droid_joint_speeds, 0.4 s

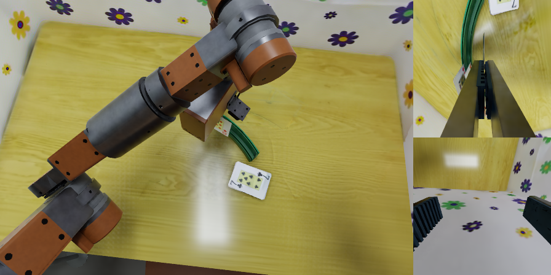R joints -9 121 129 -115 98 -132 18, 381 -362 429, 29 1 -96, 96 1 29, 88. L joints -140 -108 141 -80 -33 121 56, 483 42 159, 0 1 -100, -84 54 1, 1. Camera 282 67 664, 29 -1 -96, -1 -100 1

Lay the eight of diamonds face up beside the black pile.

[0.00, 0.00, 0.00, 0.00, 0.00, 0.00, 0.00, 0.00, 0.01, 0.00, -0.02, -0.03, 0.00, 0.01, -0.02, 1.00]
